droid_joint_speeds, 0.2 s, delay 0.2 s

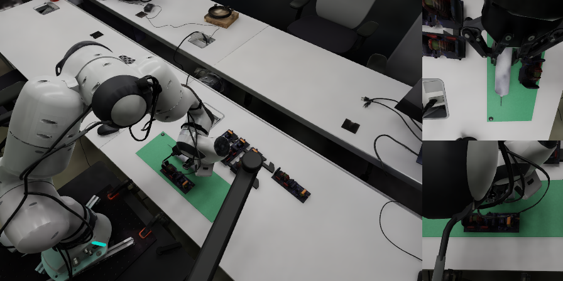R joints -5 41 -4 -125 59 141 26, 468 9 32, -4 52 -85, -100 -4 2, 42. Camera 145 -435 977, 41 39 -82, 69 -73 0

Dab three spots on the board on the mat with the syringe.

[0.01, 0.00, -0.01, 0.00, -0.02, -0.01, -0.01, 0.99]
